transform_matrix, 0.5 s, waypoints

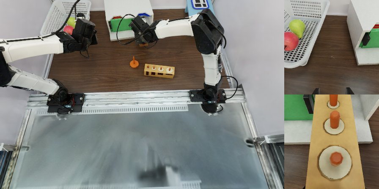R 369 -43 89, 69 9 -72, 14 -99 1, 52. L 317 255 171, 85 12 -51, 13 -99 -2, 30. Camera -291 -23 746, 39 -1 -92, -3 -100 0
right matrix: 0.708 0.136 0.693 0.369 0.104 -0.991 0.087 -0.043 0.699 0.010 -0.715 0.089; gripper: 0.052
left matrix: 0.507 0.133 0.851 0.317 0.053 -0.991 0.123 0.255 0.860 -0.017 -0.510 0.171; gripper: 0.030

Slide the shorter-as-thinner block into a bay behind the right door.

right matrix: 0.703 0.143 0.696 0.376 0.113 -0.990 0.089 -0.048 0.702 0.016 -0.712 0.064; gripper: 0.011
left matrix: 0.506 0.135 0.852 0.317 0.054 -0.991 0.124 0.256 0.861 -0.017 -0.509 0.171
